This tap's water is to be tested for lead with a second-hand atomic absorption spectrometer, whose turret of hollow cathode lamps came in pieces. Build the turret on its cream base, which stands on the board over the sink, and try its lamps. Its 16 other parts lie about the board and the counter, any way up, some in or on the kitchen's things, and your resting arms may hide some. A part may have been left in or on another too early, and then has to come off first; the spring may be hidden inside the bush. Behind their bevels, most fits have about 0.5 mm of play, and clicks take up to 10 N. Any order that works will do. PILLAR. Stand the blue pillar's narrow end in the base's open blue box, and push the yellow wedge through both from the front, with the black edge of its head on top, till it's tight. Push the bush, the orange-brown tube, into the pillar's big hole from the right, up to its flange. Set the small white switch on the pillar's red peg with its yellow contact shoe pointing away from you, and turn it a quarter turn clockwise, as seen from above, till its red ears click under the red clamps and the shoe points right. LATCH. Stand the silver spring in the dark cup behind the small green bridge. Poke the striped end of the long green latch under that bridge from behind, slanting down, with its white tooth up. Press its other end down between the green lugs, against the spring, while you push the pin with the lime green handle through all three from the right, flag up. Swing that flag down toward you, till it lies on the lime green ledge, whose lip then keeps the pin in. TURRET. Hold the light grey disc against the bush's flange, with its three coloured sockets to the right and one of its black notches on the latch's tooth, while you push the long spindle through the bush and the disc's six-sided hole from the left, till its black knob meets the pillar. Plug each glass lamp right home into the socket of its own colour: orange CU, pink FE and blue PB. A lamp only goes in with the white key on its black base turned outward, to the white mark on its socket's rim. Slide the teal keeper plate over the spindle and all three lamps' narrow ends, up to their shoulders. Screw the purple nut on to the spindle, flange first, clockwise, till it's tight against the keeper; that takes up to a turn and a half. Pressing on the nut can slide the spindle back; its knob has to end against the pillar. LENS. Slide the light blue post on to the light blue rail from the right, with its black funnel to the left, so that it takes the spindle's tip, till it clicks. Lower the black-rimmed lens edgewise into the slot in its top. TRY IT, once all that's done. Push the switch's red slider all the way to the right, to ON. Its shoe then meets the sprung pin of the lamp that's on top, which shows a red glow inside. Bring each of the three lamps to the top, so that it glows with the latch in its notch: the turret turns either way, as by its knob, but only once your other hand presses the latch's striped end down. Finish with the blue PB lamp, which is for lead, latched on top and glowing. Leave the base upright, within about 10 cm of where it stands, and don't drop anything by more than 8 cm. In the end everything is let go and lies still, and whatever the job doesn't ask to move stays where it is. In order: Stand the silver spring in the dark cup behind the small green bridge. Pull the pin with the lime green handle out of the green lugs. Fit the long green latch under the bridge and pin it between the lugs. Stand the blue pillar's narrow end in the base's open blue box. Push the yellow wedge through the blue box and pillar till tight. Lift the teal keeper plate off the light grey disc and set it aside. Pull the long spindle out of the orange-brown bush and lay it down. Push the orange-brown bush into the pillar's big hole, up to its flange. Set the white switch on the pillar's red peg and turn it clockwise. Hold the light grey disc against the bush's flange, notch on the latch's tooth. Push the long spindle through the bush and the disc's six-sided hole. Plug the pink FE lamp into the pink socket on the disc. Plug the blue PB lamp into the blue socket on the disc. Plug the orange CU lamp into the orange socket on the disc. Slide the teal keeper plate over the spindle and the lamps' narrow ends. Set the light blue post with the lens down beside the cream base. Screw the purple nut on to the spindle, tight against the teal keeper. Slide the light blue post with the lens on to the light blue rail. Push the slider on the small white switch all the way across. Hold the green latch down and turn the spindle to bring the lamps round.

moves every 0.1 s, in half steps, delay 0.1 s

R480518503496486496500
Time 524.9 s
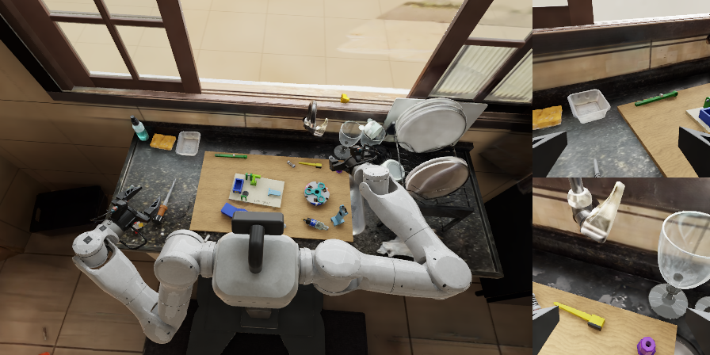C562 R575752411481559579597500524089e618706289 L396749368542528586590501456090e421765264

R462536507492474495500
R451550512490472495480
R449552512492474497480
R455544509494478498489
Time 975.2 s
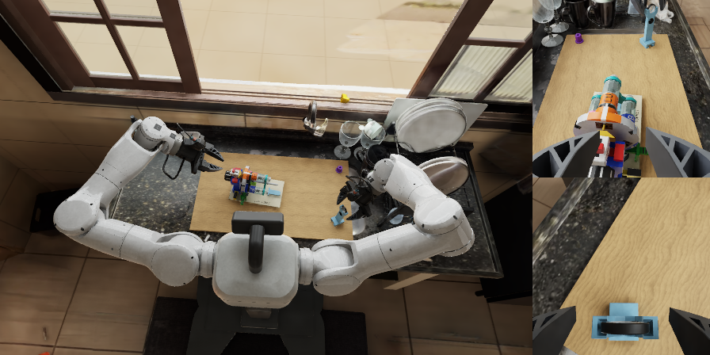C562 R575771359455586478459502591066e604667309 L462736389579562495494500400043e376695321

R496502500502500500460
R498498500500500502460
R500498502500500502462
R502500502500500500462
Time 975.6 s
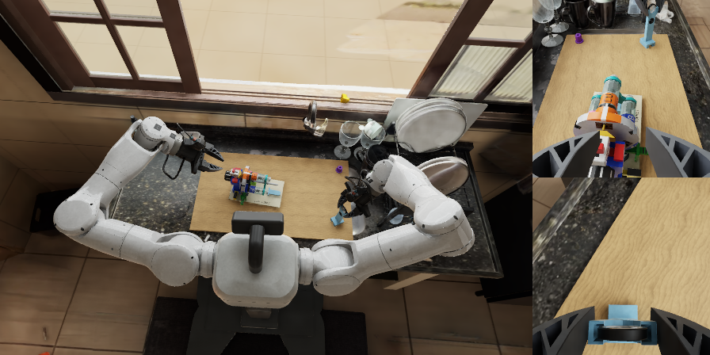C562 R574771359455586478459501591040e604667309 L462736389579562495494500400043e376695321

R500500502500500500462
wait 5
R488480499
R478458500500502500490
R454468501502508498490
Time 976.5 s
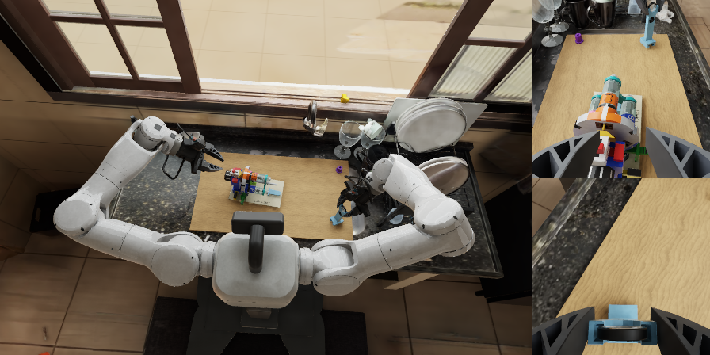C562 R573769359454586478460501591040e603666309 L462736389579562495494500400043e376695321

R436490499502512498490
R423496495500512500490
R452496497500506500490
R454498497500506500490
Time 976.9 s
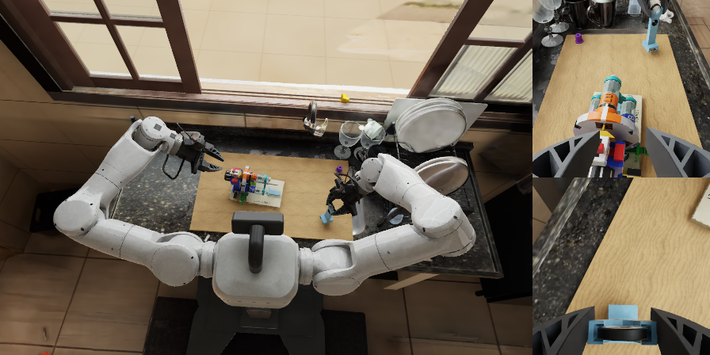C562 R561766359453587482467501594040e600662308 L462736389579562495494500400043e376695321

R438500500500512500490
R425500495500510500490
R454500495
R452500495500506500490
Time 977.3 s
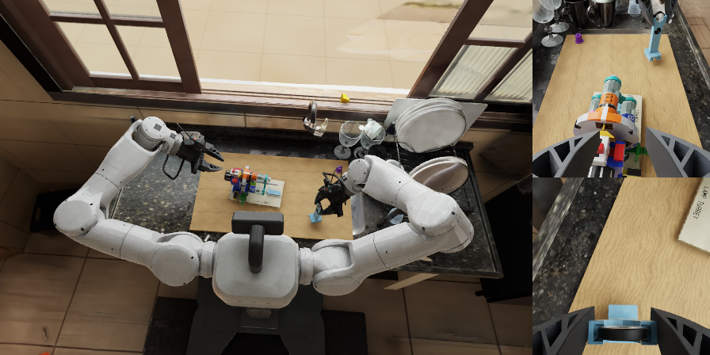C562 R549766359452587486474501597040e598660309 L462736389579562495494500400043e376695321

R438502500500512500490
R425502493500510500490
R454502495
R453500493498506500490
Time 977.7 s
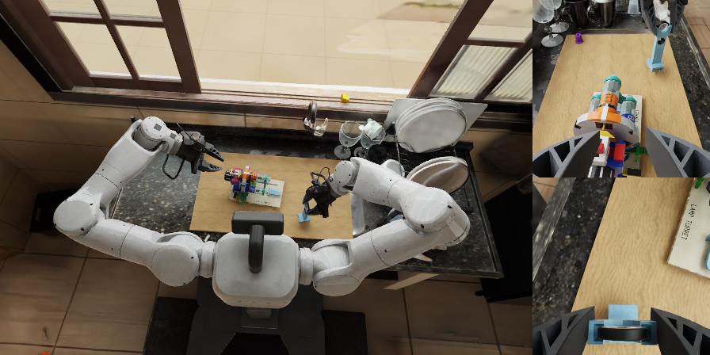C562 R538766359451587490481501598040e596658312 L462736389579562495494500400043e376695321

R438502498500512500490
R425502495500510500490
R453502493
R454500495500506500490
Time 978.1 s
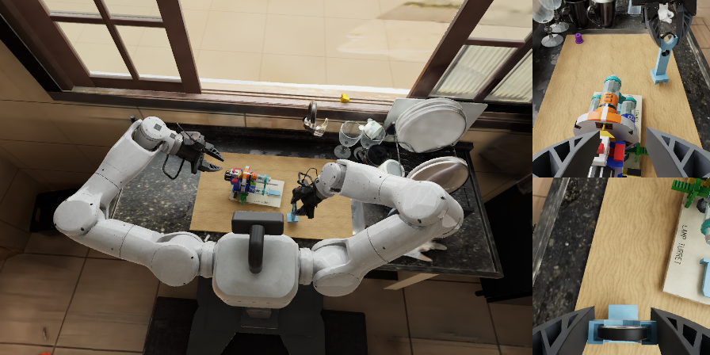C562 R526766359450586493489501599040e592657316 L462736389579562495494500400043e376695321

R438500498500512500490
R425502493500510498490
R454502495
R458504495500504500490e486502525
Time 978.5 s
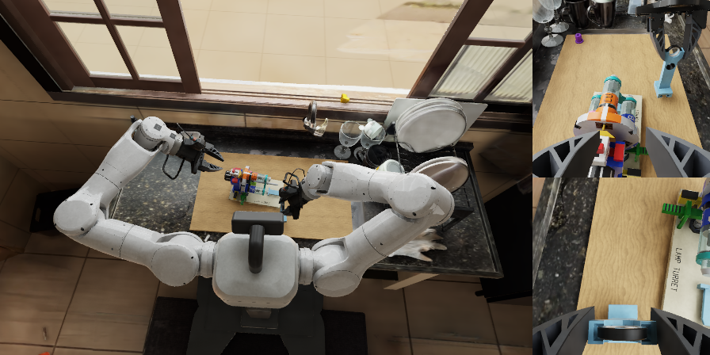C562 R514766359450586497496501600040e588656321 L462736389579562495494500400043e376695321

R452506499500510500490e482504529
R447504494500508500490
R458504495500506498490
R468504494
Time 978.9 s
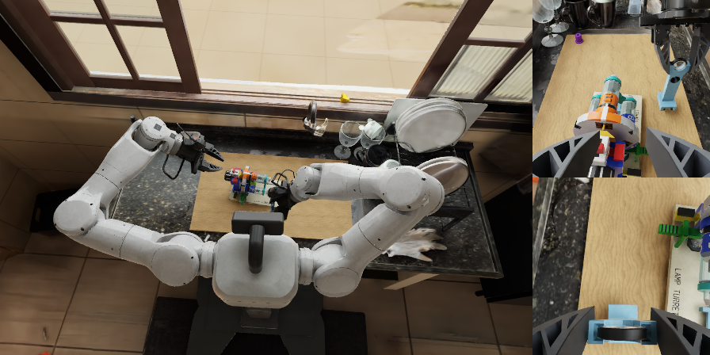C562 R505766359450586500503501600040e584656327 L462736389579562495494500400043e376695321

R480510495
R488514499
R490516501
R490512501
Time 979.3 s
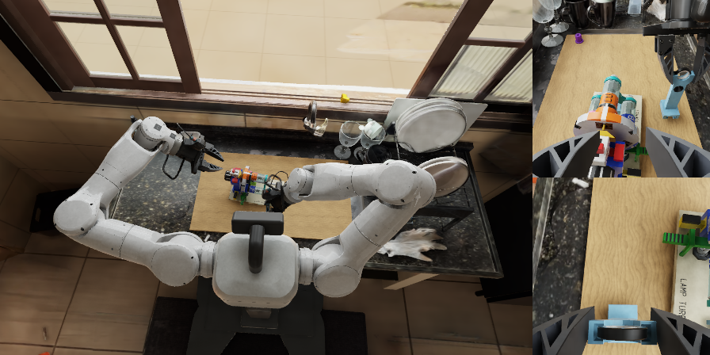C562 R501768359450587500504502600040e581656331 L462736389579562495494500400043e376695321

R492512501
R494508502
R498506502
R500506502
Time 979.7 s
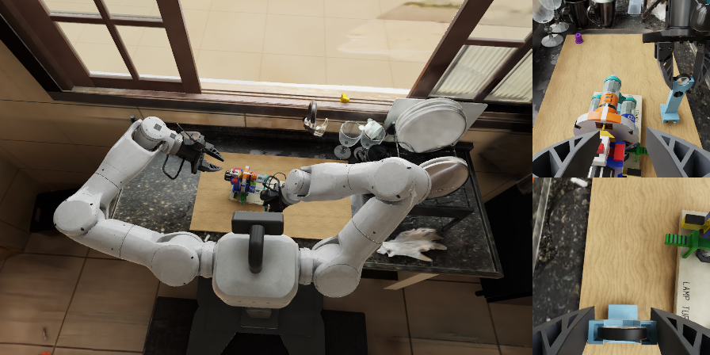C562 R499770359450587500504502600040e580657333 L462736389579562495494500400043e376695321

R500508500
R500508500
R502504500
hold
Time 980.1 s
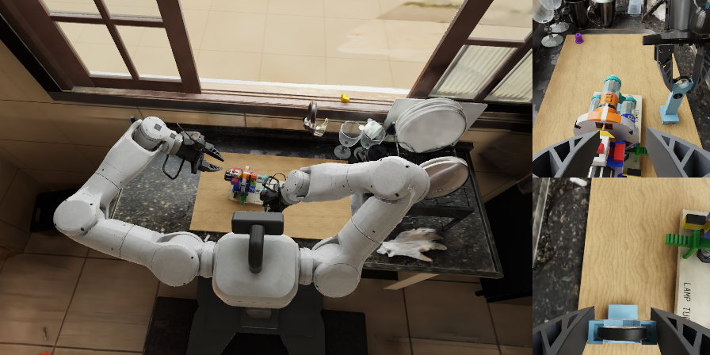C562 R499771359450587500504502600040e579657334 L462736389579562495494500400043e376695321

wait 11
R502502502500502500516
R502502502500502500516
R502502500500502500514
hold
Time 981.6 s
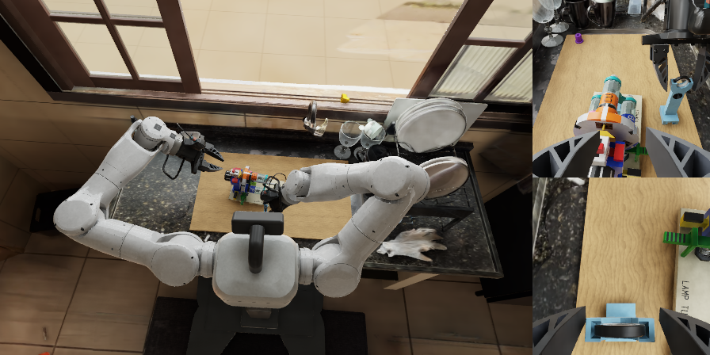C562 R500772359450587501504501600053e579657334 L462736389579562495494500400043e376695321

hold
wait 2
R512480499
R524458498
R528446504
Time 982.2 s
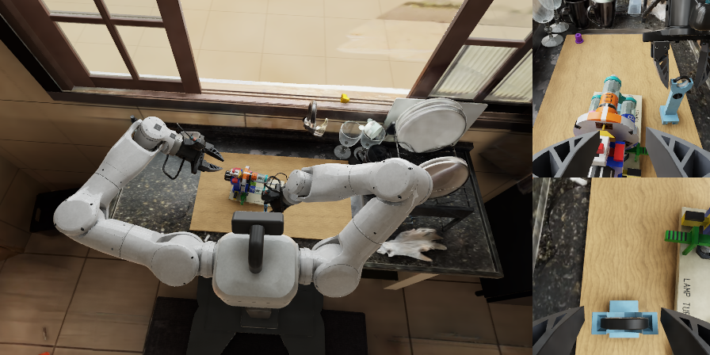C562 R501769358450587500504502600054e581657331 L462736389579562495494500400043e376695321

R528446504
R537474519508486493500
R549498537515474487500
R556510548515474485500
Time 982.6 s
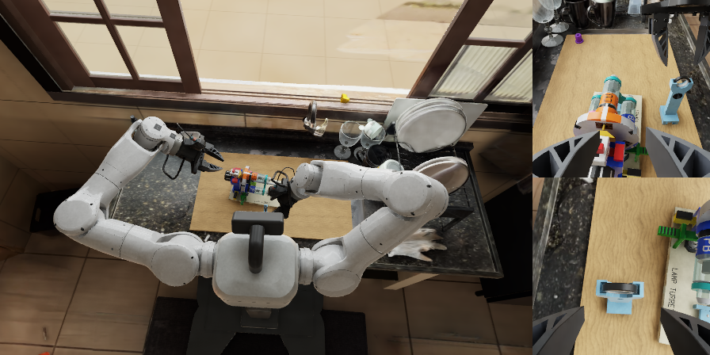C562 R508762361453588500497499600054e585654323 L462736389579562495494500400043e376695321

R558510548513476487500
R553510542509480489500
R553512540507484491500
R555512544507482489500
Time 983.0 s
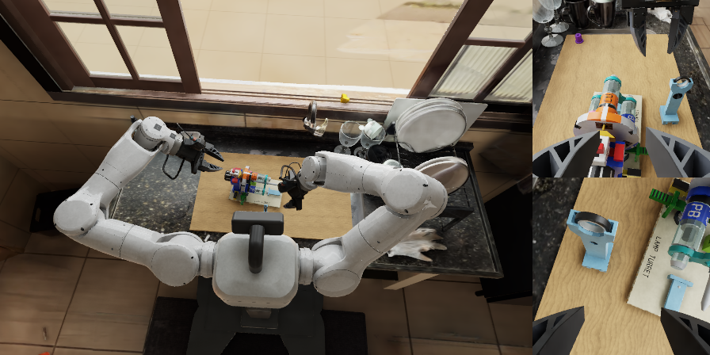C562 R519764369461592500479491597054e584654323 L462736389579562495494500400043e376695321

R557512546507482489500
R536508531506488494500
R538508529504490494496
R551510536503484492500
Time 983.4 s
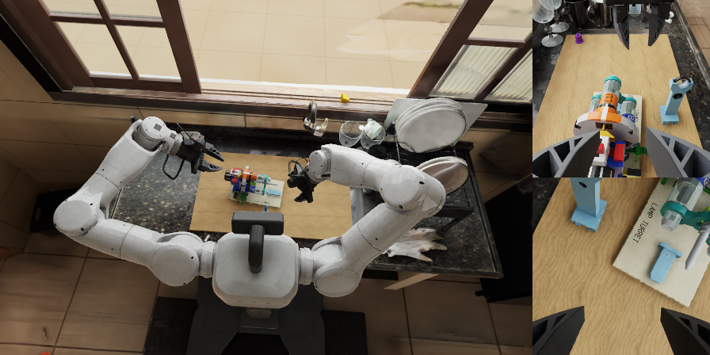C562 R529766377466594501468488594054e584655326 L462736389579562495494500400043e376695321

R560512548505484490500
R538508531504490494500
R538508529504490494500
R551510538503484492500
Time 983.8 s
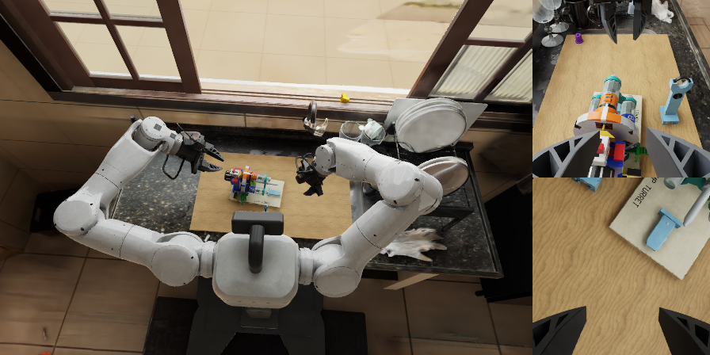C562 R538768384471596500458487590052e584657328 L462736389579562495494500400043e376695321

R561512546505482492500
R540508531504490494500
R538508529502490494500
R549510539503484492500
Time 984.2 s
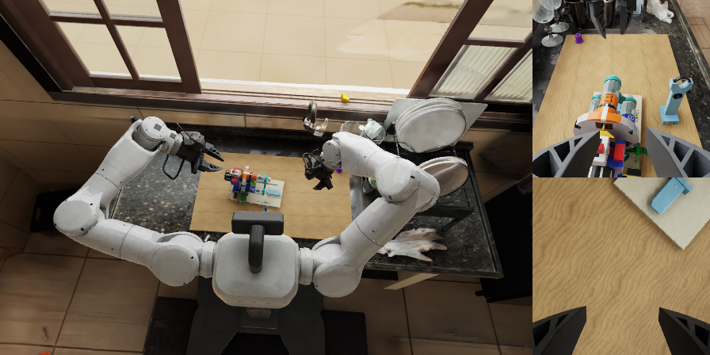C562 R547770391475597500448487584052e584659331 L462736389579562495494500400043e376695321

R559512546505484490500
R540508529504490494500
R540508529502488494495
R549510539501482492495
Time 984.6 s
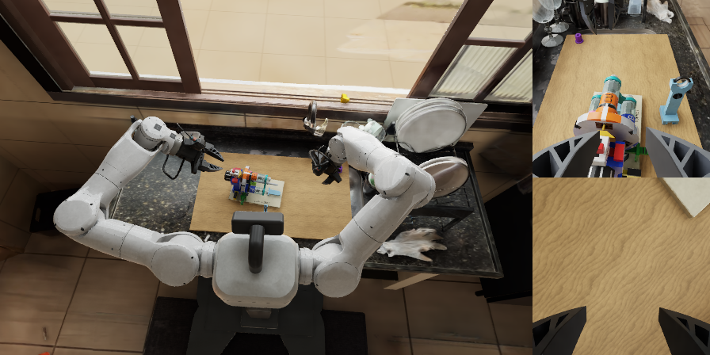C562 R556772398480598500439487578051e584662335 L462736389579562495494500400043e376695321

R560512548503482490500
R538508531504488494500
R538506531504488494500
R549508539501480490500
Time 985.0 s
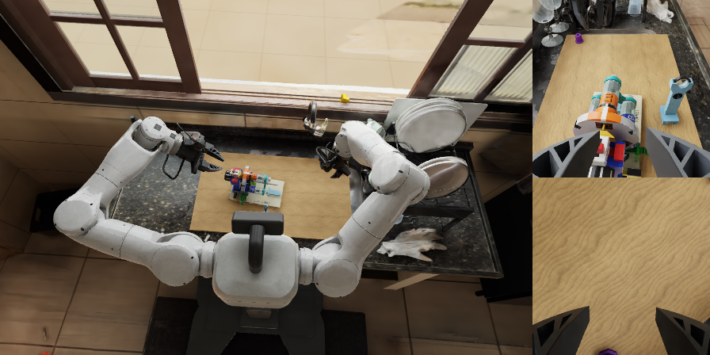C562 R566775405485599500430490570047e583666339 L462736389579562495494500400043e376695321

R555510546503478488500
R532506532504488494500
R528504526502488494500
R532506528501482492500
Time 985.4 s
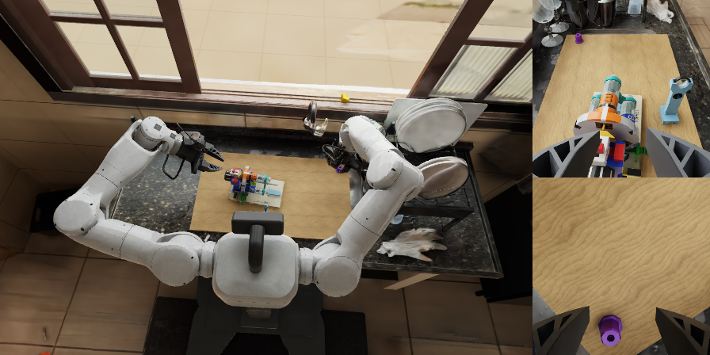C562 R575776412492600500421494561047e582670343 L462736389579562495494500400043e376695321

R532506530501484492500
R524504524502486494500
R515502519502490496500e508518505
R509506513500492498500e510518505
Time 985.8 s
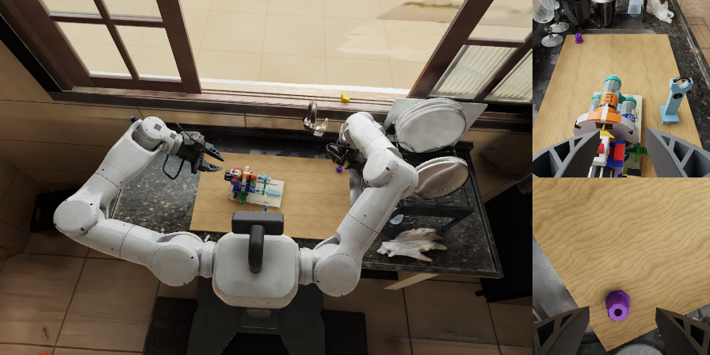C562 R581778416497600500415497552047e582674346 L462736389579562495494500400043e376695321

R509508509500494498500
R509510507502494498500
R507508508502494498500
R507508508500494498500
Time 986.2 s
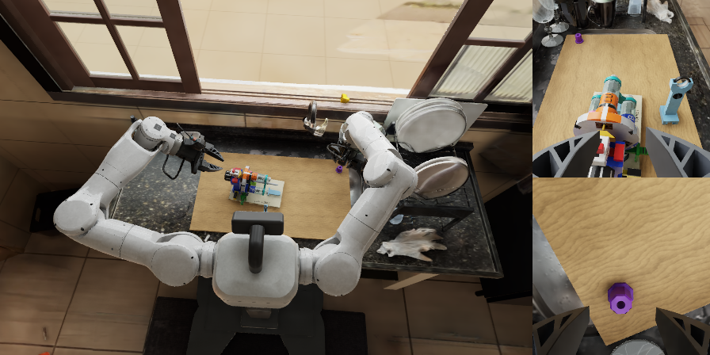C562 R583780418499600500412499548047e583677347 L462736389579562495494500400043e376695321

R507508508500494498500
R505506508
R500502504
hold
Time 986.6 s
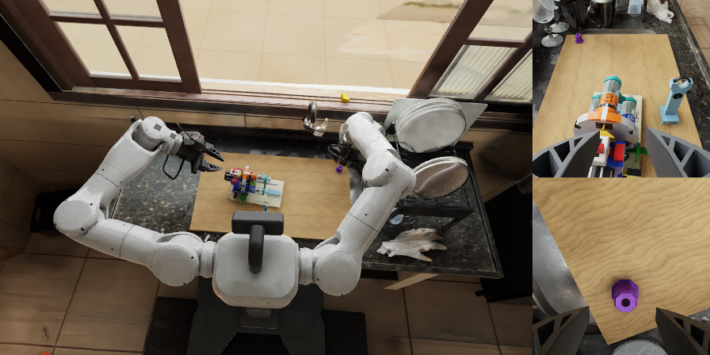C562 R584781419500600500411500546047e583679348 L462736389579562495494500400043e376695321

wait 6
R500522506500498498500
R501542510
R498548506500498498500
R500536506
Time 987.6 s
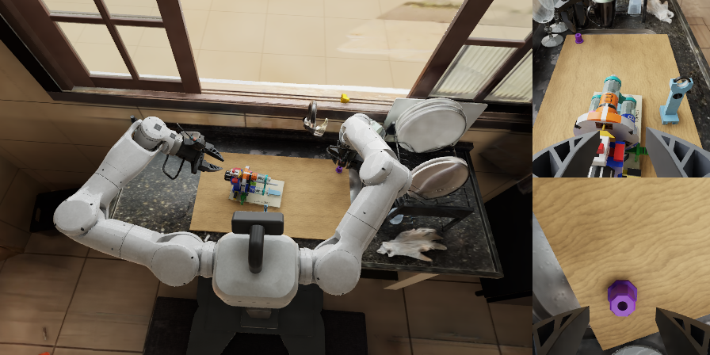C562 R584786420501600500410501544047e582681350 L462736389579562495494500400043e376695321

R500518502
R500516500
R500518502
R502520500
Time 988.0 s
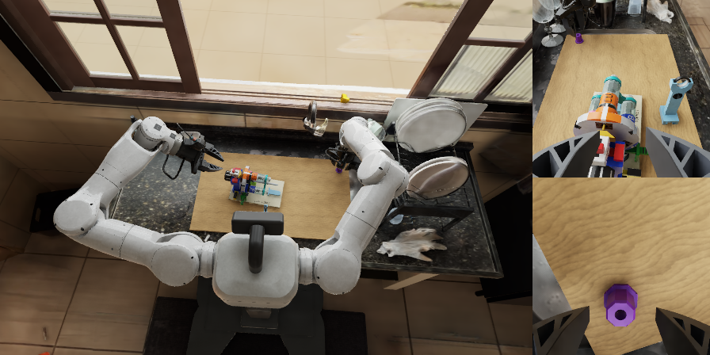C562 R584791421501600500410501544047e582684352 L462736389579562495494500400043e376695321

R502512500
R500510500
R500512500
R500516500
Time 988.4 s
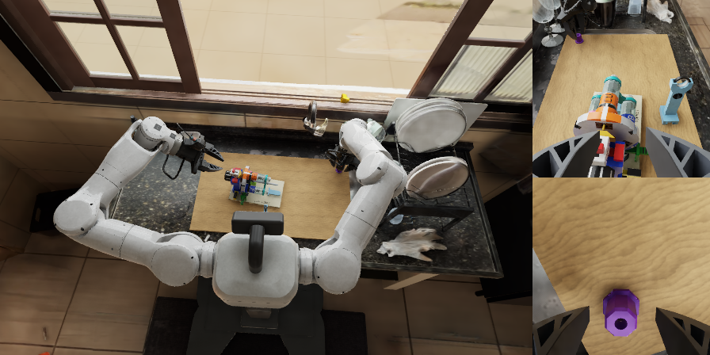C562 R584793421501600500410501544047e581686353 L462736389579562495494500400043e376695321

R502516500
R500512500
R500504500500500500460
R500500500500500500460
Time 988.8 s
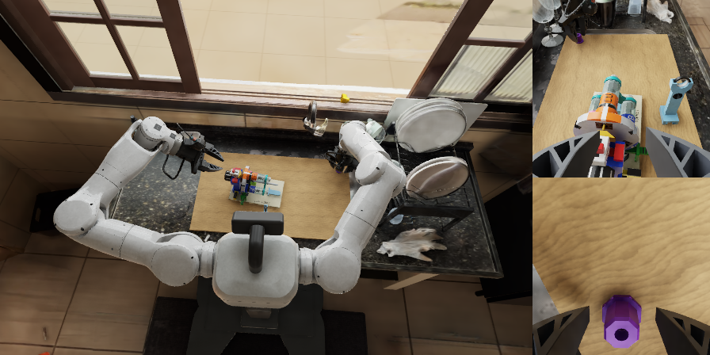C562 R584796421501600500410501544040e581687353 L462736389579562495494500400043e376695321

R502500500500500500468
R500500500500500500480
R500500500500500500480
R502500500500500500480
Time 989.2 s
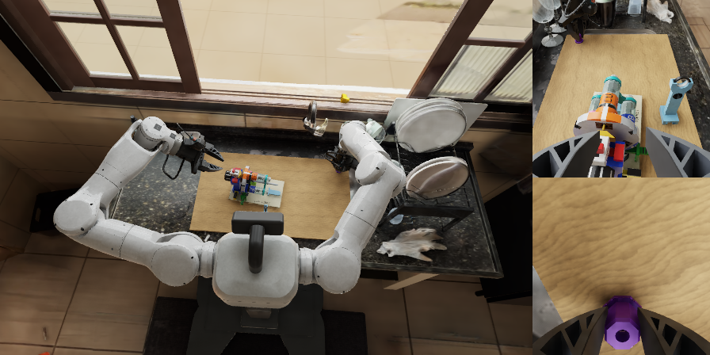C562 R584796421501600500410501544022e581687353 L462736389579562495494500400043e376695321

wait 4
R498490498 L500502500
R496478494 L498506502502500498500
R493470492 L498510502
R495470492 L496512502502500498500
R498478494 L498508502
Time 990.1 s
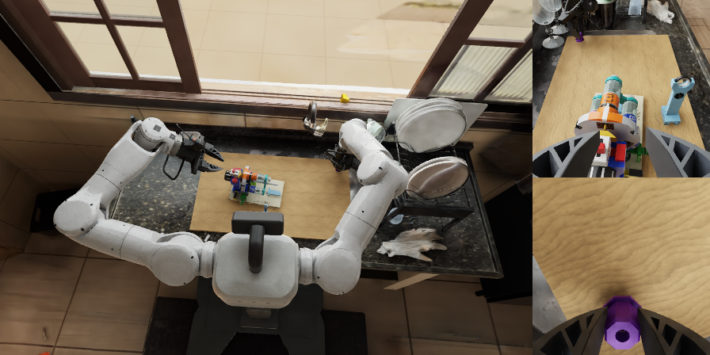C562 R583791420501600500410500544022e582684352 L462737390579561495493501400043e376695321

R498478494 L496510502
R497476492 L496510502502502500500
R497472492 L496512504
R497472492 L496512504
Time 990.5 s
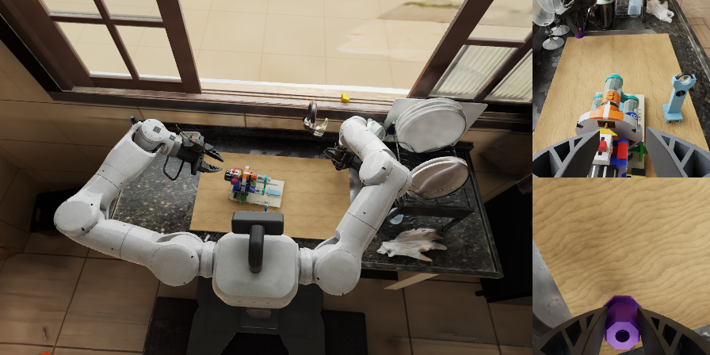C562 R582787419501600500410500544022e582681350 L461739390580560495492503400043e376695321

R498478494 L498510502
R487488491500506506490 L498510502502500500505
R479494485501512510490 L496510502504502498505
R477494484501514512490 L496512502
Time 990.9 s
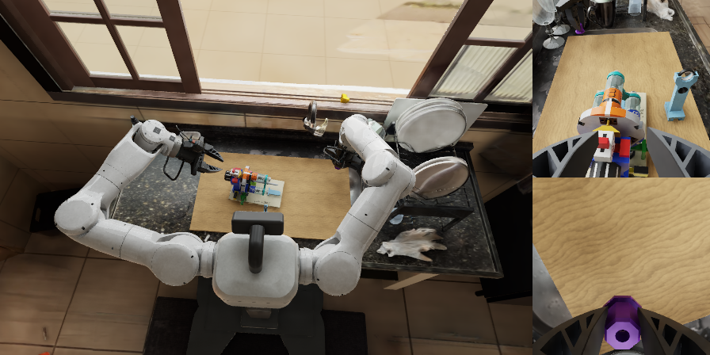C562 R579783418498600501411497546022e583678348 L461740391580560496492504400046e376696321

R477494484501512512490 L494512502
R489498489500508506490 L496508500
R487498489501508508490 L498508502502500500500
R479496487501512512490e521500482 L498512502
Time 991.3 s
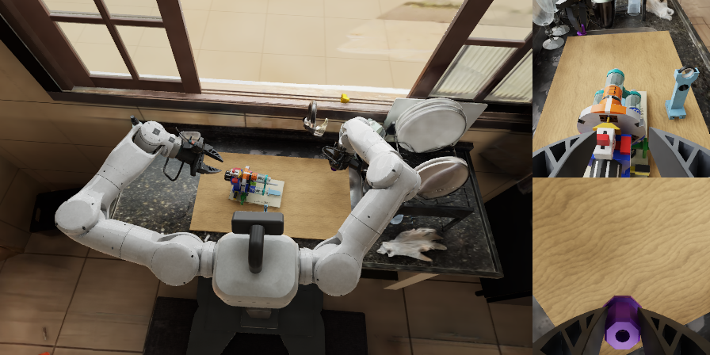C562 R575782415490600502416491553022e585676345 L460741391580559496491505400047e376696321

R475494486501514512490 L496514502502502498500
R473494486501514514490 L496512502
R483496491501508508490 L496508502
R485496491499508508490 L498508500
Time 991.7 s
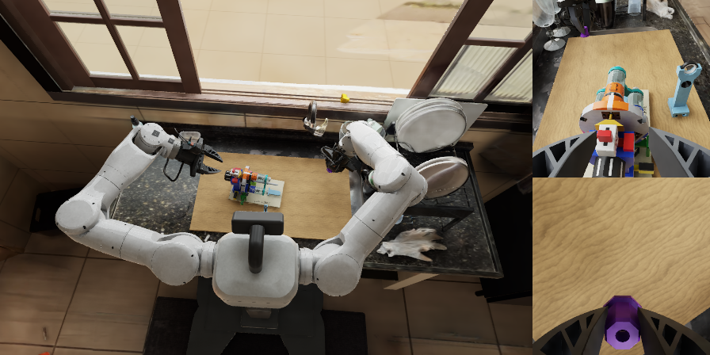C562 R571782413482598504422483560022e589676342 L460743392581558496491506401047e376697321

R477494488499512512490 L498510502502502500500
R475494486499514514490 L496514502
R475496486499512512490 L496514502502502500500
R475496486497512512490 L496512502502500498505
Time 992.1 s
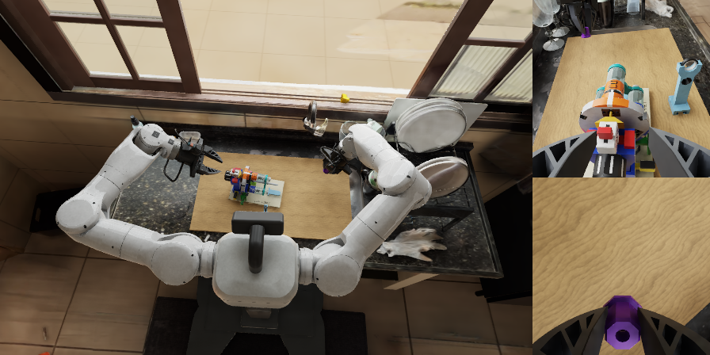C562 R566781411474596505429477567022e591676340 L459745392581558496489508401047e376697322

R473494486497514514490 L498512502502500498505
R475494486497514514490 L496514502
R475496486497512514490 L496514504
R475496486497512514490 L496512504
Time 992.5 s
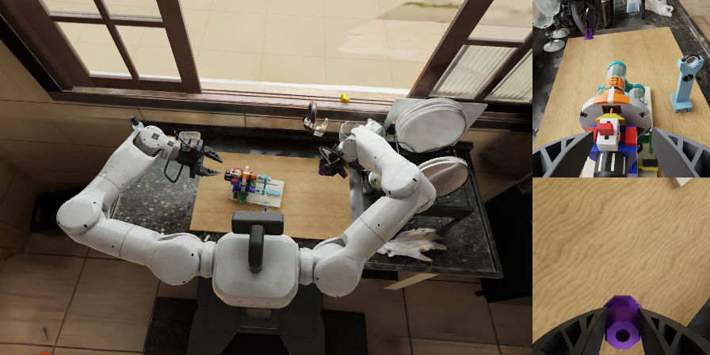C562 R560780408465593506438472574022e593676338 L459747392582557496489509401052e376697322

R475494488497512514490 L496512502502502500500
R473494488497514514490 L496514502
R475496488497512514490 L496514502
R475496486497512514490 L496512504502500500500
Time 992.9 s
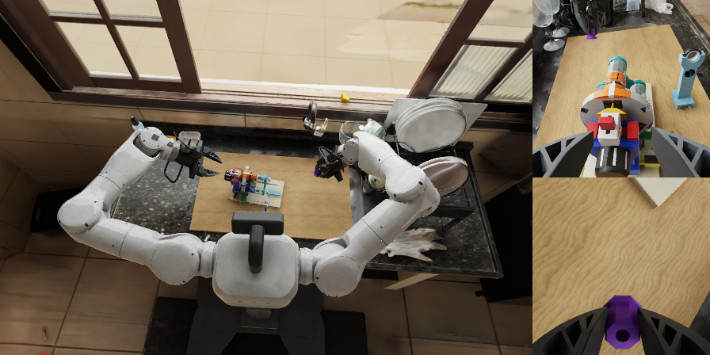C562 R555779406456590508449468580022e596676335 L458748393582557496488510401052e376697322

R475496488495514514490 L496512504
R473496486493512517490 L496514502502502500500
R479496487495510514490 L498512502
R477498486495510514490 L498514502500500500506
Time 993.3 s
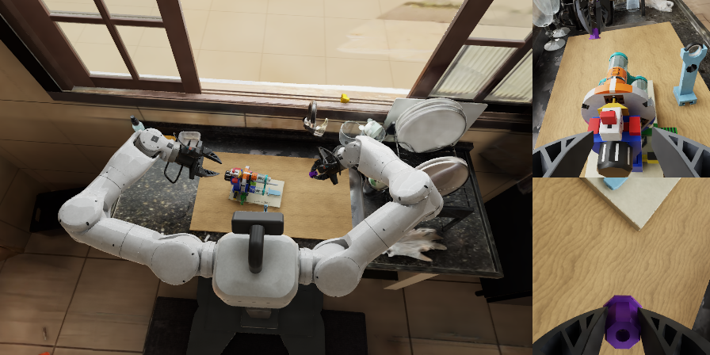C562 R550778404448585509460466585022e598678333 L458750393583556496488512401052e376698323

R473498486493512517490 L496514504502500498506
R473496486493514517490 L496514502
R479498489495510512490 L496512502
R479498487493508513490 L496512502500502500500
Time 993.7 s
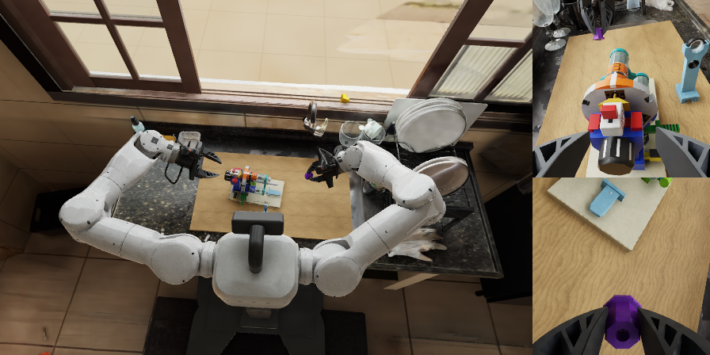C562 R545777401440579511471465589022e601680331 L457752394583555497488513402057e376698323

R475498488491512517490 L496514504
R473500484491514519490 L496516502502502500500
R481500487495508512490 L498512500
R481500487493508513490 L498512502
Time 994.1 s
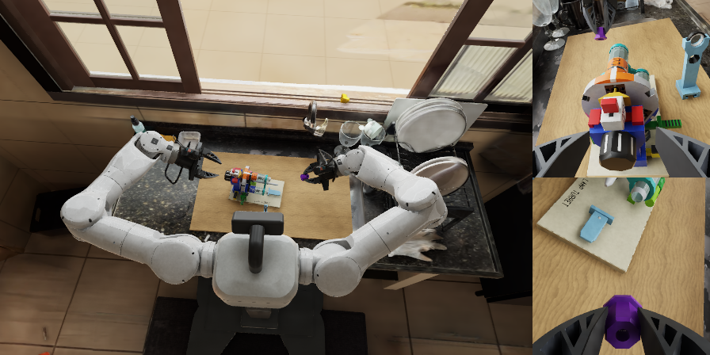C562 R541777399432572513482467593022e603682330 L456754394583555496486514402057e376698324

R475498488489510519490 L496514504502500500500
R473500484487512521490 L496516502
R473500484487512521490 L494516502502502498500
R471498484487512521490 L496516504
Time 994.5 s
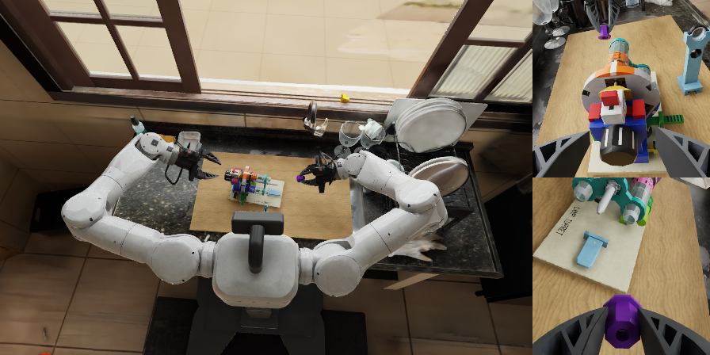C562 R536776397424564514493472596022e604685329 L456756395584554497486516402057e377699325

R475498486489510519490 L496516502
R475498484487510521490 L498516502502500498505
R473500484484510523490 L496518504504502498505
R479502485487508519490 L496516502
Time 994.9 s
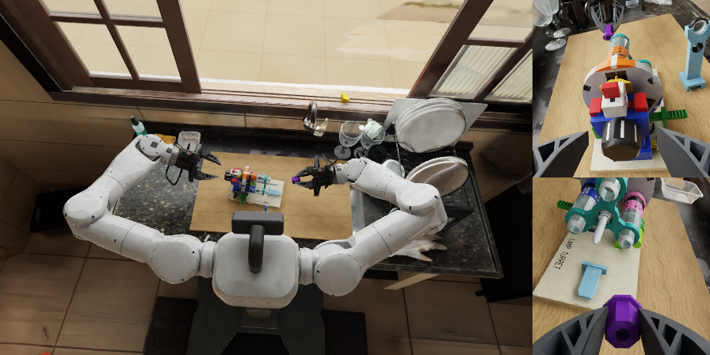C562 R531775395416553515505481598022e606688329 L455759396585553497485518403060e377699326

R481500487487508519490 L496516502
R479498487485508521490 L496516502502502500500
R481502485485506519490 L496516502
R485502489487506519490 L498514502502500500500
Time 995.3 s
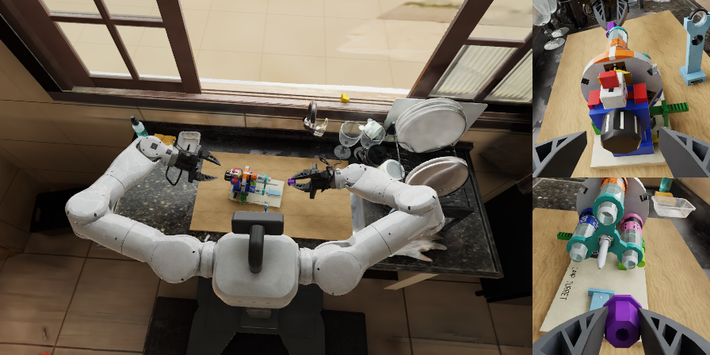C562 R526775392410542516513491599022e607692329 L454761396585553497484520403062e377700327

R485502489487506519490 L498512502
R487502491487506519490 L500512502502500498500
R491500493491502513490 L500510502
R491502493491502511490 L500510500
